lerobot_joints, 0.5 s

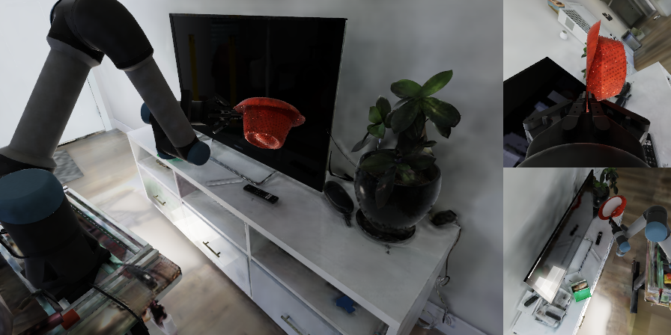R joints -191 -49 119 -247 -147 53, 528 -178 567, 37 -93 -3, -60 -21 -77, 4. Camera -174 -625 882, 74 43 -53, 47 -88 -5
{"j1.pos": -191.1, "j2.pos": -48.8, "j3.pos": 118.8, "j4.pos": -247.1, "j5.pos": -147.3, "j6.pos": 53.4, "grip.pos": 4}

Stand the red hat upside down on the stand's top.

{"j1.pos": -199.7, "j2.pos": -21.2, "j3.pos": 114.6, "j4.pos": -274.5, "j5.pos": -122.0, "j6.pos": 82.8, "grip.pos": 0}
